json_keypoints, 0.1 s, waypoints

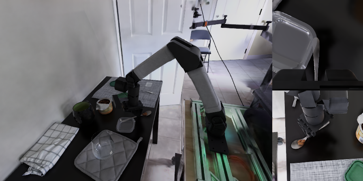R 370 -46 13, 10 11 -99, 58 -81 -3, 6. Camera 189 495 544, 28 -79 -54, -95 -30 -5
{"arm": {"points": [357.9, -58.9, 131.6, 362.8, -35.2, 13.4, 377.8, -56.0, 12.6]}}

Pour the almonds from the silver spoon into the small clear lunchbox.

{"arm": {"points": [362.0, -78.5, 160.2, 380.9, -48.0, 45.2, 392.9, -64.0, 44.7]}}
